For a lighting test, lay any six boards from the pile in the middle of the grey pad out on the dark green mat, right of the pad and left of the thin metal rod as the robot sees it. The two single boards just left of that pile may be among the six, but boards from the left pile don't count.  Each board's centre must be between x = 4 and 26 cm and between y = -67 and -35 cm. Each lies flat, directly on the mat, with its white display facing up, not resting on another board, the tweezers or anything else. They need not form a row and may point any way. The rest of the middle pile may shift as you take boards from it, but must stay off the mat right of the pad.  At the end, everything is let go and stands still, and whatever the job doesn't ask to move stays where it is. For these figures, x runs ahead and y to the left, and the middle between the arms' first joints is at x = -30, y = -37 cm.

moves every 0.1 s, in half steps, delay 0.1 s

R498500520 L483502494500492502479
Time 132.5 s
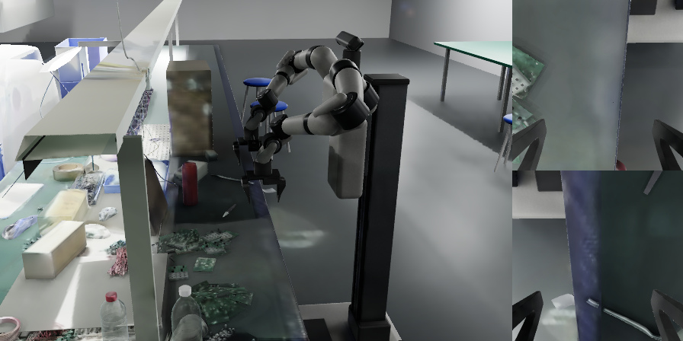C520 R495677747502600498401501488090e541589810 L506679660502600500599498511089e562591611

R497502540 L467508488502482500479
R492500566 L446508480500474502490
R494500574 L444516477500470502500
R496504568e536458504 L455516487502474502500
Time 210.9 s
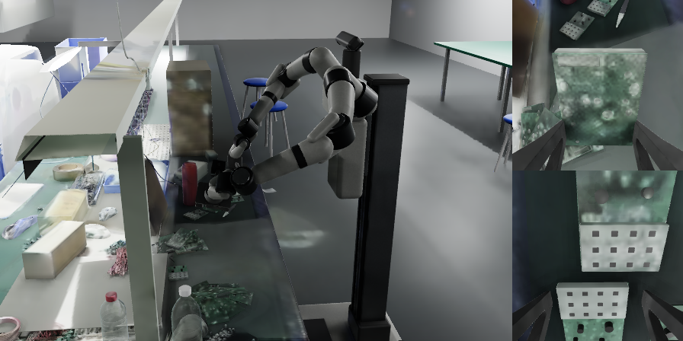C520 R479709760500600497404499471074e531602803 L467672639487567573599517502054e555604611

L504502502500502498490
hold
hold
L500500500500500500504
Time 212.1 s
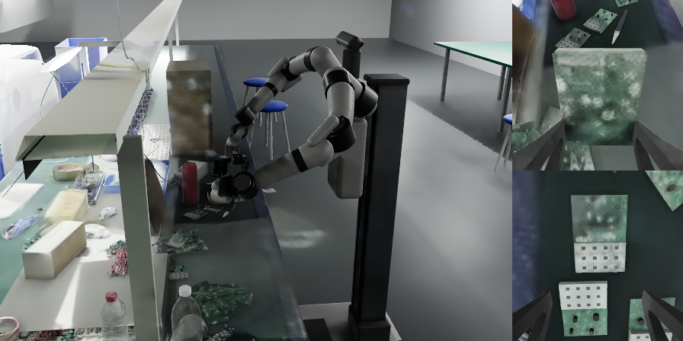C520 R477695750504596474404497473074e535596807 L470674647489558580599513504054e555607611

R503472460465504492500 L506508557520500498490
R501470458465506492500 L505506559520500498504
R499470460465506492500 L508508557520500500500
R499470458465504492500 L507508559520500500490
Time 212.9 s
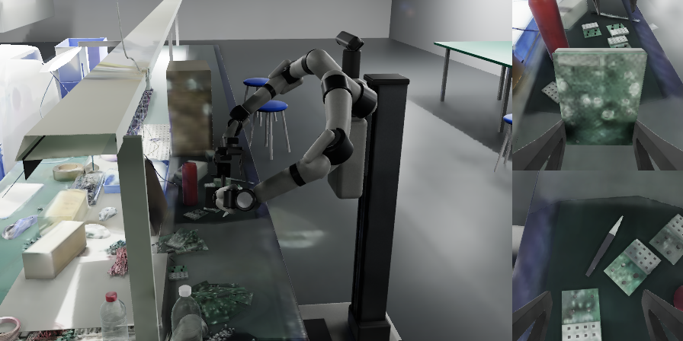C520 R476681732511569429402495480074e536601808 L472677668489535593599508508054e554617614

R502470452465504492500 L507506559520500500500
R502468452465502492500 L507504559522500501490
R502468452463502490500 L508506557522498499490
R500472452463502490500 L508506557520498498490
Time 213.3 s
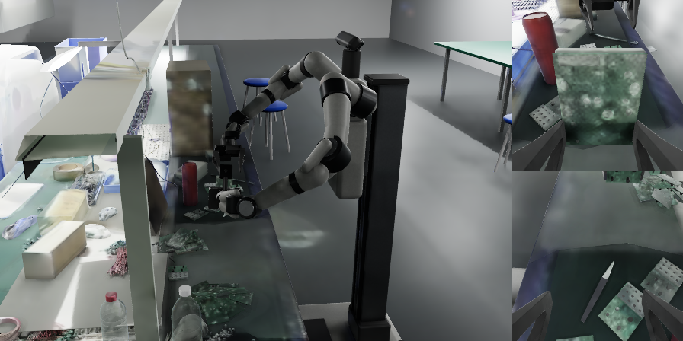C520 R476674722513548413402496483074e535607807 L473679679489522597599505510054e554624616

R502476452463502492500 L508506555520500498490
R502486452463502492500 L506502555520500500504
R501494458467502490500 L504502549518500500500
R503500470477502491500 L501504528512498499490
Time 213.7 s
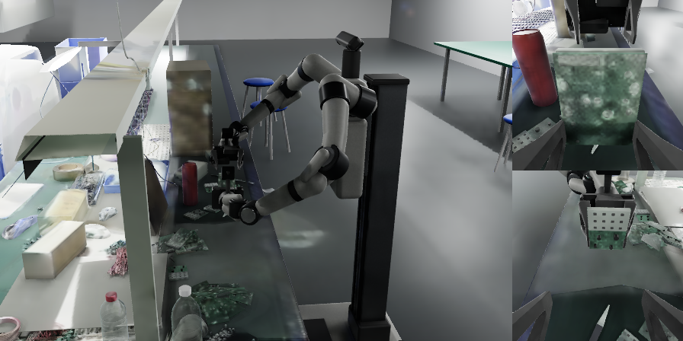C520 R475670714513527405401496485074e534615805 L475680688490511599600503510054e553630619

R503500474480502496500 L500504518508498501490
R499498476480502496500 L500502516508498501490
R499498478482500496500 L500502516508498501490
R502498480486500496500 L499500512506498501490
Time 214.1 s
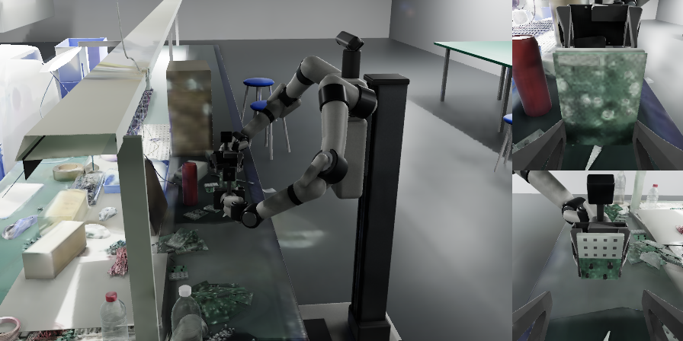C520 R475671709513511401401498487074e533623802 L476681693490504599600501510054e553634621

R500496486488502497500 L497500508
R499496488490502497500 L497498506
R499500490490500497500 L497500508504498500490
R499498490490500497500 L499500508
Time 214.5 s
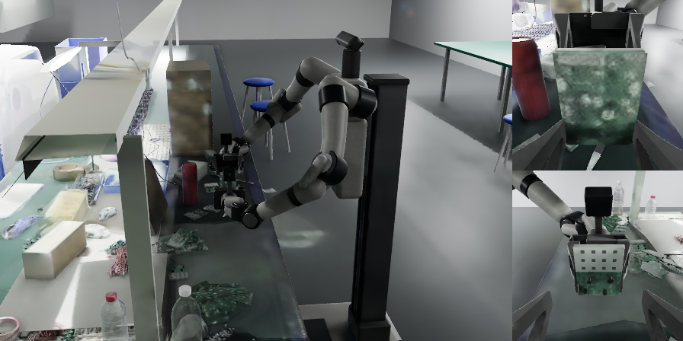C520 R475670706512505401401499488074e533627800 L476681695489503599599501511054e553635622

R499498488490500497500 L501502510506498501490
R501498490492500499500 L499500506
R501496494 L498500504502500502504
L496498500
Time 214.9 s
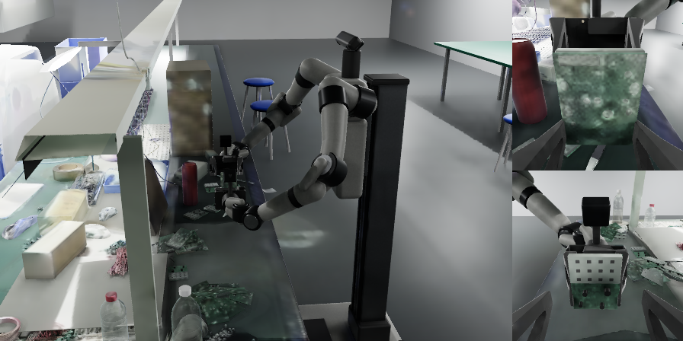C520 R475670704512500401401499488074e533630799 L476681696489500599599500511054e553636623

L496496500500498502490
L496496498
L498496498
hold
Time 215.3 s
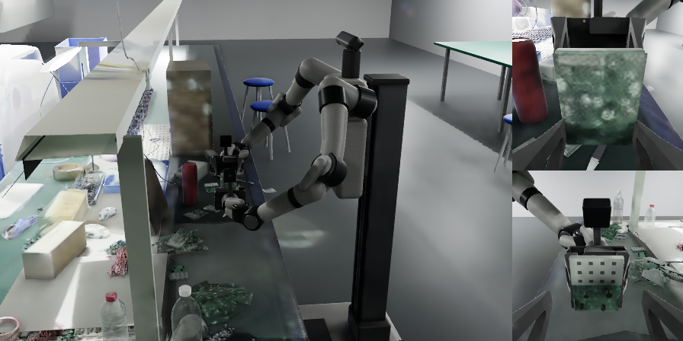C520 R475670704512500401401499488074e533630799 L476681696489500599599500511054e553636623

hold
L498498500502500500504
L500498502502500500490
R502500484502502498500 L498500500500500500493
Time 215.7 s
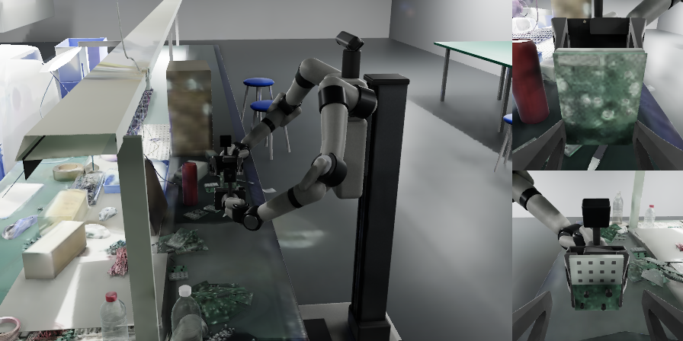C520 R475670704512500401401499488074e533630799 L476681696488500599599500512054e553636623

R503498470 L500500500500500500493
R508500469 L500500500500500500493
R507500471
R505502476504500500500
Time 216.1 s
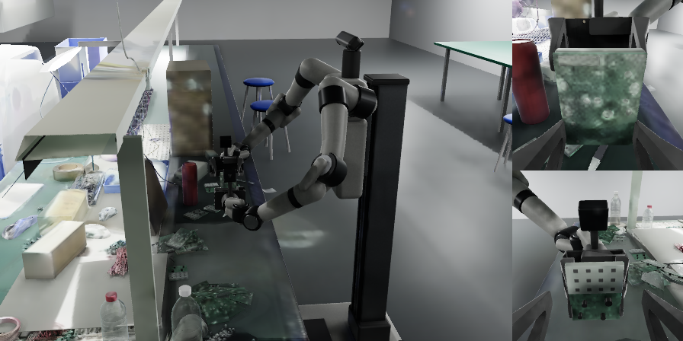C520 R475670700510499400400500490074e532630798 L476681696488500599599500512054e553636623

R505502476
R504500482
R504502486
R506504487
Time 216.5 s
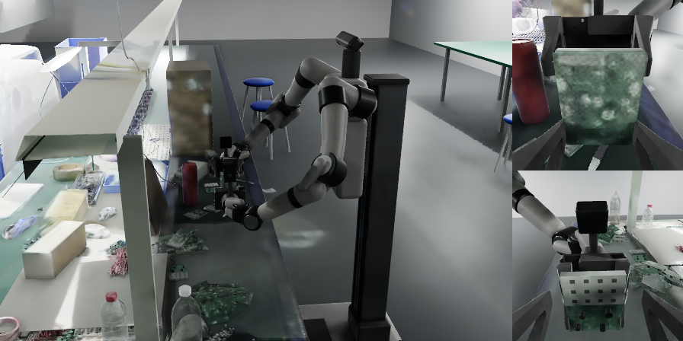C520 R475670697510500400400500490074e532631797 L476681696488500599599500512054e553636623

R506504487
R505502489
R503502488
R504502486
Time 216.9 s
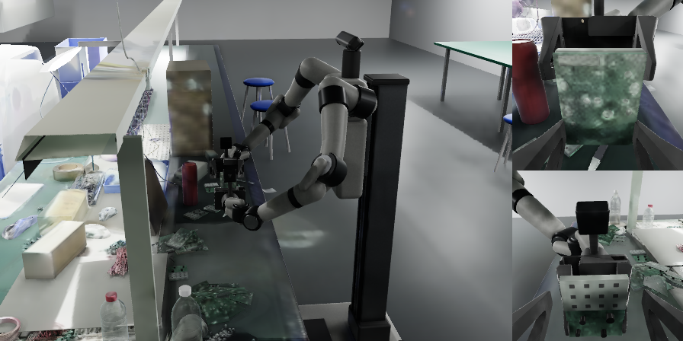C520 R475670696510500400400500490074e531631796 L476681696488500599599500512054e553636623

R503502488502500498473
R505504494502500498473
R502504496500500500485
R502502498500500500494
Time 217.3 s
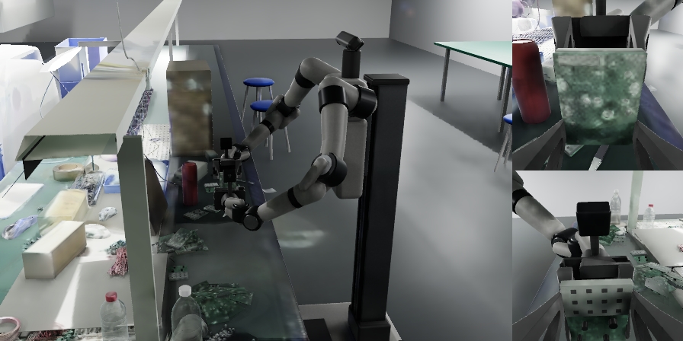C520 R476670694509501400400501491053e531631796 L475681696488500599599500512054e553636623

R502502498502498500494
R500502498502498500494
R502502498500500500504
R502500496
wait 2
L502500500500502500519
L500500500500502500519
L500500502500500500513
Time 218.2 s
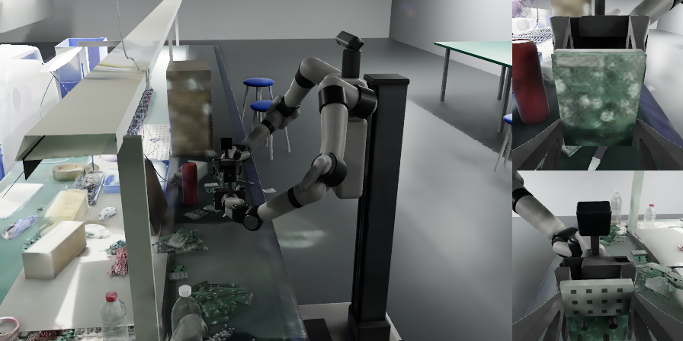C520 R476670694510501400400500490053e531631796 L476681696489500599599500511065e553636623

hold
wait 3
R496504522506500501500 L501500488
R493508540512498501500 L501500476
R489518547526498505500 L503500460
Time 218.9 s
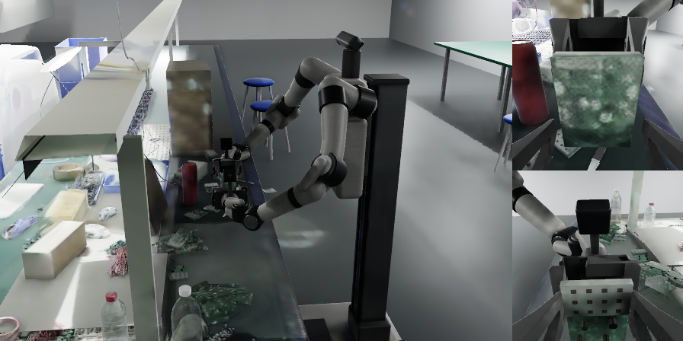C520 R476671697510504401400501490053e531629797 L476681695489500599599500511072e553636623

R487520541535496508500 L506502448
R486518535539494511500 L511506439
R484518536539496511500 L512506433
R484518538539496511500 L511506437
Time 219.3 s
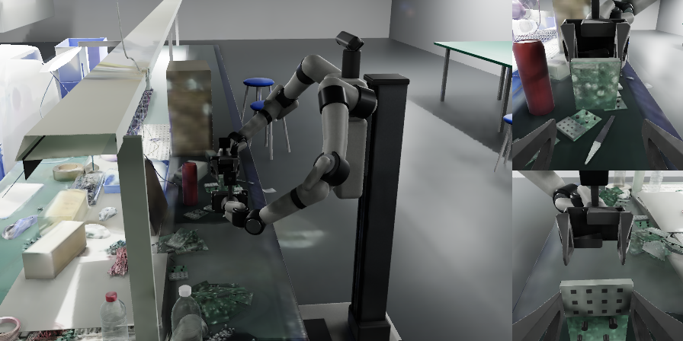C520 R473676705512531406401499487053e530620800 L477680684489499599599501511072e555635621

R485520539539496511500 L509504443
R484518536539496511500 L509504457
R484518536537496510500 L508504467
R482518536537496510500 L506504483
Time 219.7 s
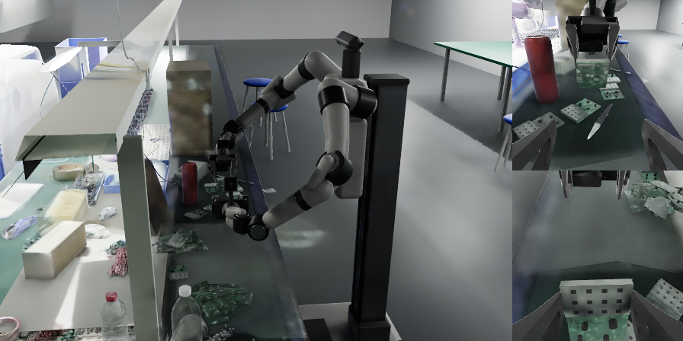C520 R471682712512557418401497484053e528612801 L478681675489500599599501511072e556634619

R484520536539496509500 L503504492
R484518534539496509500 L502502496
R484516532537494510500 L502500496
R487514529537494510500 L502500496
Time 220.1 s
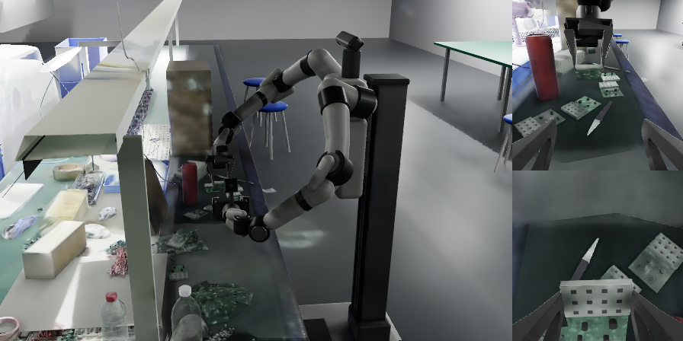C520 R467687721508578438402496482053e526606800 L478681674489500599599500511072e557634619

R489516529537494508500
R486516531537494508500
R484516530537494508500
R484518530540494507500
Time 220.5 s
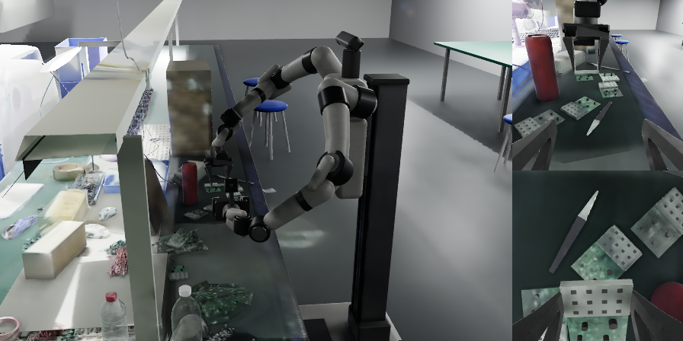C520 R465692728505592462403496477053e523603796 L478681674489500599599500511072e557634619

R484518530540494507500
R485518528537494508500
R485520526535494508500
R488530521526496505500
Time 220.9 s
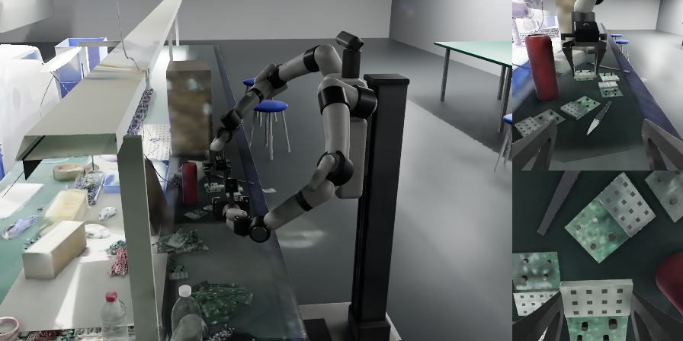C520 R462697735501599490404498473053e520602791 L478681674489500599599500511072e557634619

R493534509516498504500
R497534508512500501500
R502532502506498499500
R502526498
